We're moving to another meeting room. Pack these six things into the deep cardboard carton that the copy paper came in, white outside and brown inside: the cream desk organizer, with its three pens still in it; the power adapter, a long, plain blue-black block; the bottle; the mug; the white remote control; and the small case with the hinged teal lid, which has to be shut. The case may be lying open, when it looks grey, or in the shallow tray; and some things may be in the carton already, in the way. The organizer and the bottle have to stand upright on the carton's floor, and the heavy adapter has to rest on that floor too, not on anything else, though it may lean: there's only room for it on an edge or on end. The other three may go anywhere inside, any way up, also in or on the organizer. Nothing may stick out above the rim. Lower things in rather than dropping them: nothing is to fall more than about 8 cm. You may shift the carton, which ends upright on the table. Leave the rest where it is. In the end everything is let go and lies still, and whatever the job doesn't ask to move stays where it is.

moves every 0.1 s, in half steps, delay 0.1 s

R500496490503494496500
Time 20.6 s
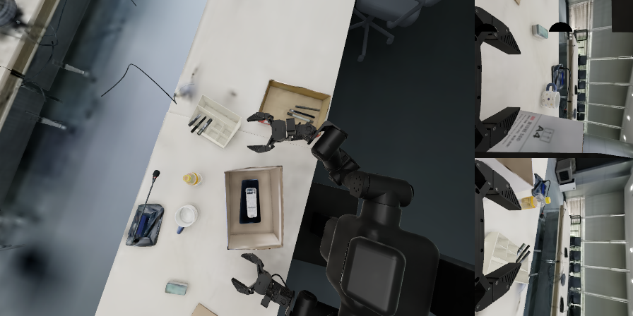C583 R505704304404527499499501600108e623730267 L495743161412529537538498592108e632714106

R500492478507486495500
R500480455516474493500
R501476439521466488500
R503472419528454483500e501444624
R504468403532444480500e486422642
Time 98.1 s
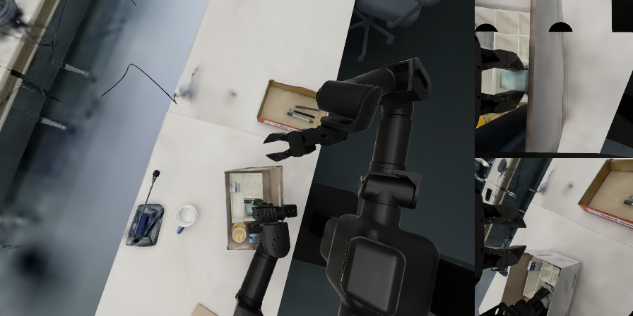C583 R529683285445583501523517404041e619641323 L523741223484599499502499400050e512659145

L500500500500500500507
hold
hold
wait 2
L502486498
L506470499
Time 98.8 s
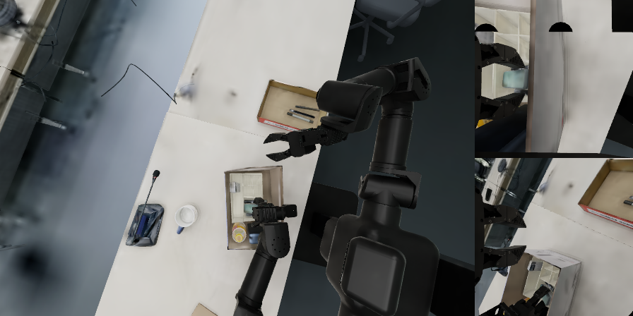C583 R529683285445583501523517404041e619641323 L524741223484599499503499400057e512658145

L508442501
L510422502
L488408500505488497500
L467402494507478493500
L431396487512464488500
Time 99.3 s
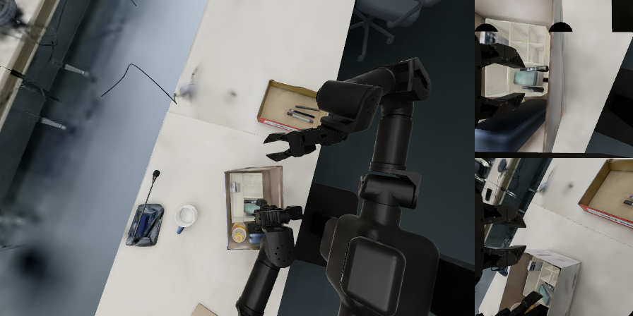C583 R529683285445583501523517404041e619641323 L523723222487599499510500401057e512652141

L412392483515456485500e505456442
L390404479518448481500e507462442
L378414477517444483500
L369444471518440479500
L367466471520438477500
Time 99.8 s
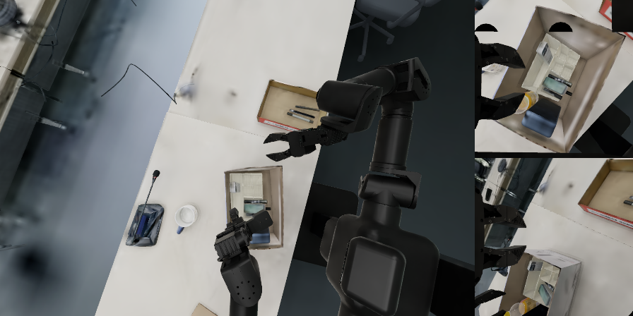C583 R529683285445583501523517404041e619641323 L496701216502599511553508416057e513648129

L368508467520438477500
L372536468522440478500
L382568470520442477500
L389584471520444477500
L405600476518448479500
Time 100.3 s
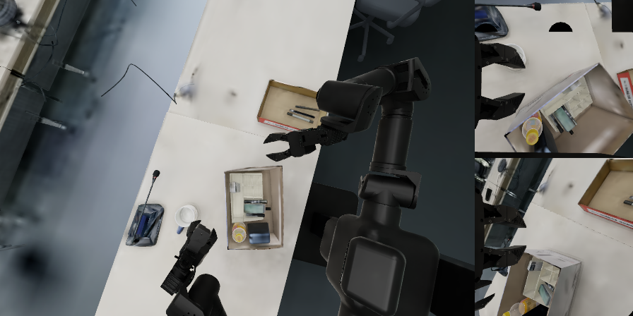C583 R529683285445583501523517404041e619641323 L465711209509594533589507456057e512658125

L413606478517450483500
L437600488513462486500
L454590495510470490500
L478562510507484493500
L494542511503494496500
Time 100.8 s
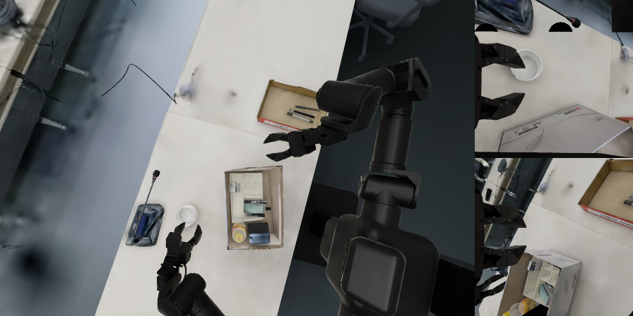C583 R529683285445583501523517404041e619641323 L449734206506589546599500486057e512670127

L500518510
L499504504
L500498502
hold
hold
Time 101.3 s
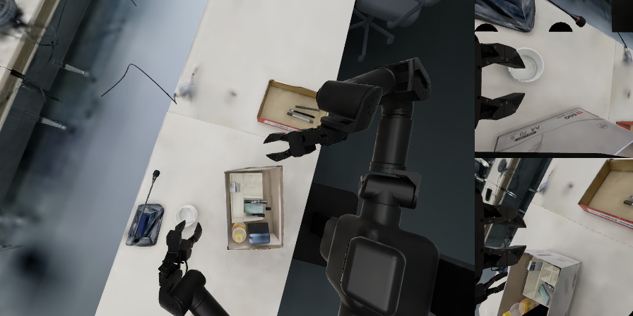C583 R529683285445583501523517404041e619641323 L449737208506588546599500487057e513673130

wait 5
L501512504500500500477
L503524507502500500477
L505544515500500498482
L505554519500500498493
L505546519
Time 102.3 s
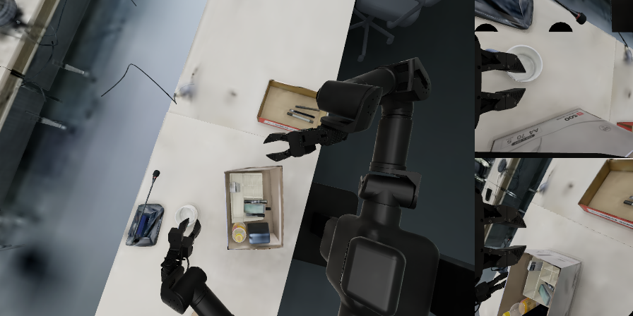C583 R529683285445583501523517404041e619641323 L450743212506588547599500486035e513675132

L502536511
L500528508
L502528509
L502518502
L500510500
